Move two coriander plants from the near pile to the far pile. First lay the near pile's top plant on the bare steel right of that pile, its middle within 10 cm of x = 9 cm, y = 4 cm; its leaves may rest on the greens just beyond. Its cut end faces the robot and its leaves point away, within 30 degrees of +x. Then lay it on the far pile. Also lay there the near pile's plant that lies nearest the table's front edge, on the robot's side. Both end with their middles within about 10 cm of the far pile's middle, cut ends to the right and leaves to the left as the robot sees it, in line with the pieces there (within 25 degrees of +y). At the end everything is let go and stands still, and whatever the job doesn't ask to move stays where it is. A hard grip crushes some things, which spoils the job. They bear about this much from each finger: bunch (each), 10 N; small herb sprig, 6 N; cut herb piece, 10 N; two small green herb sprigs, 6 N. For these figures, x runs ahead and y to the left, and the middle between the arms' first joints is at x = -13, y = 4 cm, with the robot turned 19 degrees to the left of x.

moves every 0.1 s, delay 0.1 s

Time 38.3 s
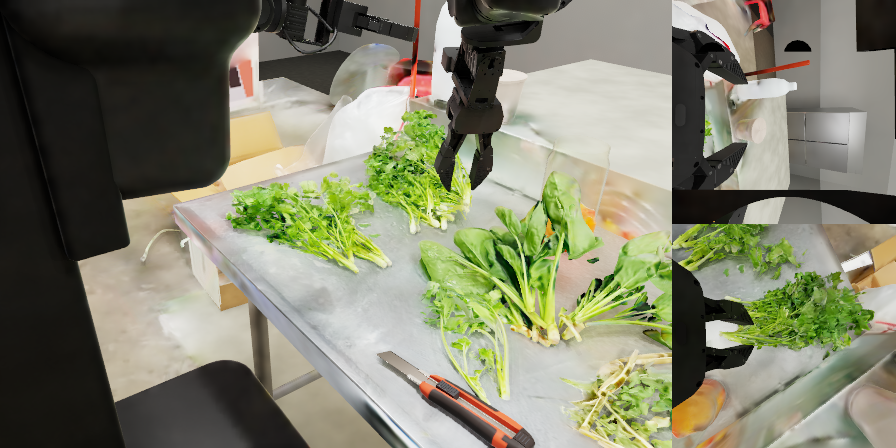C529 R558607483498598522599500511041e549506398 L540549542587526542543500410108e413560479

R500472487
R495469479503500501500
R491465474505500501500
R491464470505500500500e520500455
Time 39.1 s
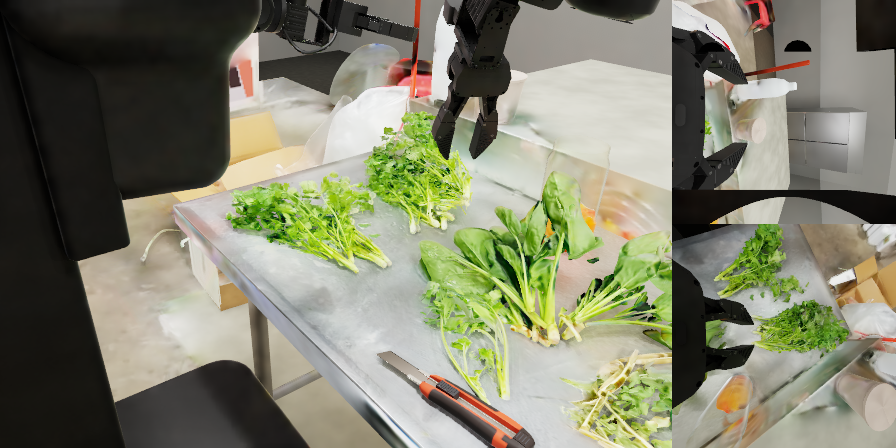C529 R552586467497596529599500510041e561503375 L540549542587526542543500410108e413560479

hold
hold
hold
hold
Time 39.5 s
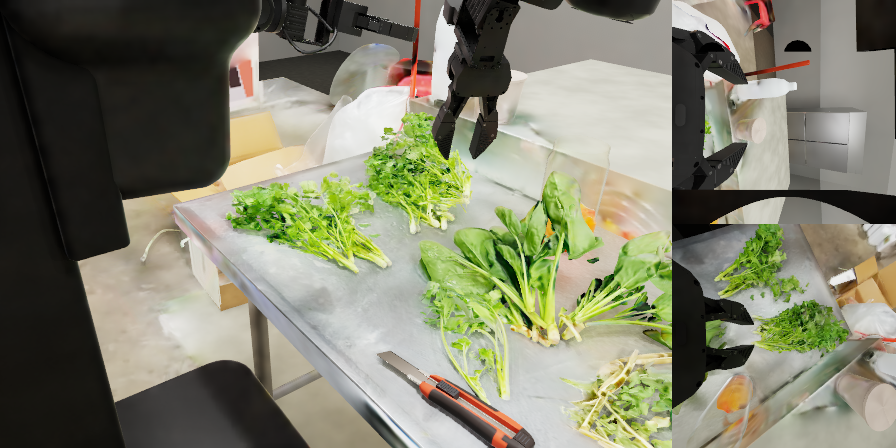C529 R552586467497596529599500510041e561503374 L540549542587526542543500410108e413560479

hold
hold
hold
hold
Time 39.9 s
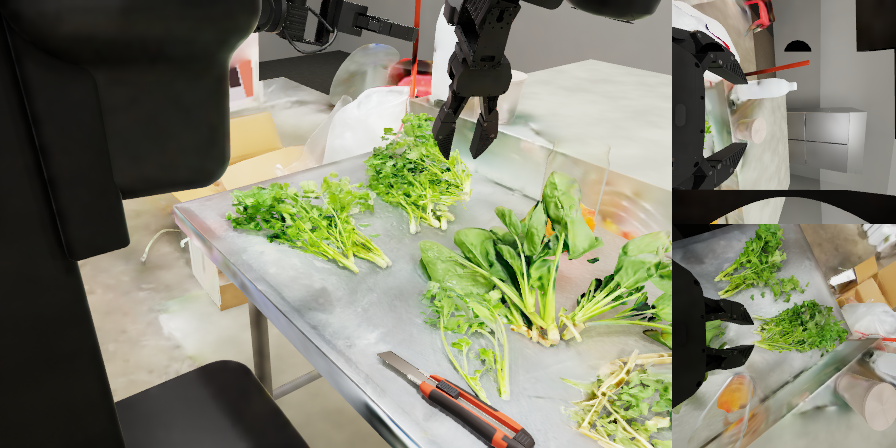C529 R552585467497596529599500510041e561503374 L540549542587526542543500410108e413560479

hold
hold
hold
hold
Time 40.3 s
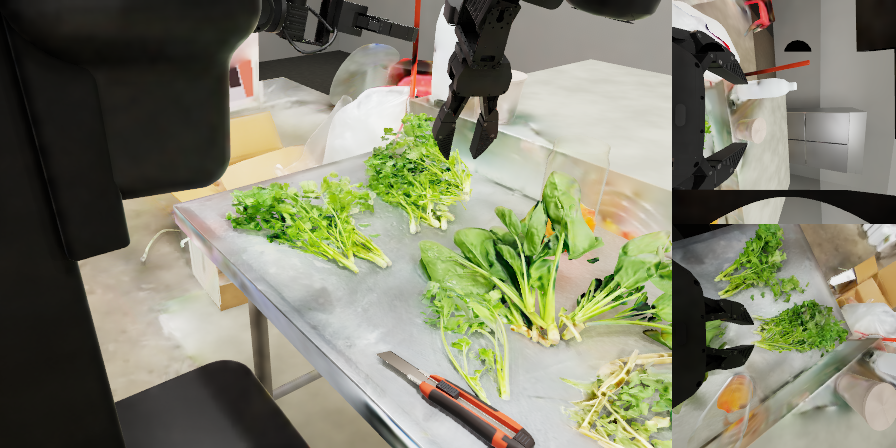C529 R552585467497596529599500510041e561503374 L540549542587526542543500410108e413560479

done
